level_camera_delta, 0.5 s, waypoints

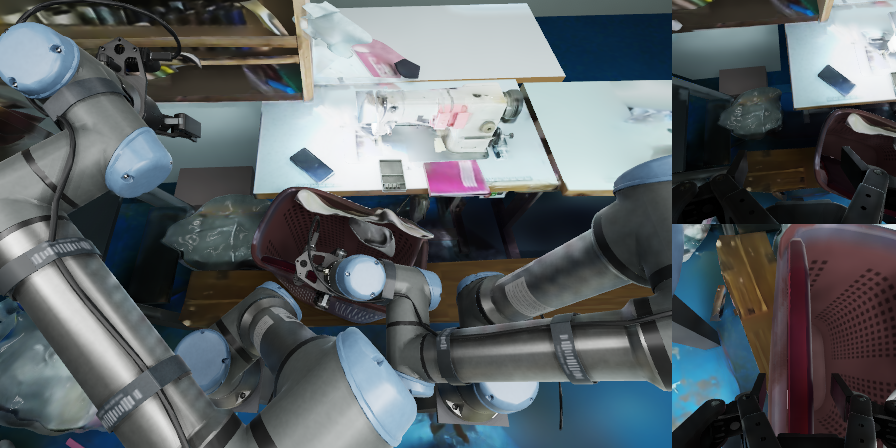R -35 835 307, -26 91 33, 33 -23 91, 62. L -318 506 474, -1 88 48, 100 2 -2, 88. Camera 978, 0 87 49, 100 0 0

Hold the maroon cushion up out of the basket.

R502516505500500501479
